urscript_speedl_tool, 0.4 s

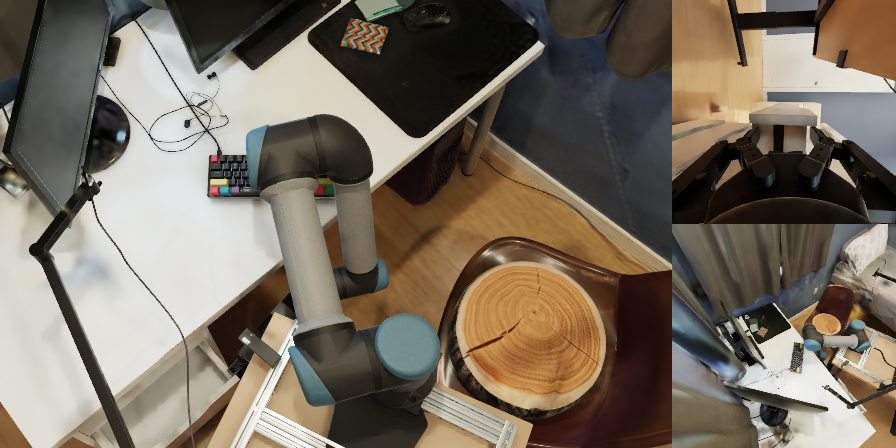R -234 1801 377, -67 10 -73, -7 -99 -8, 78. Camera 1603, 0 92 39, 100 0 0

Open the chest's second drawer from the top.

speedl(in_tool([0.001, -0.001, 0.000, 0.00, 0.00, 0.00]), a=5)
rq_move(21)
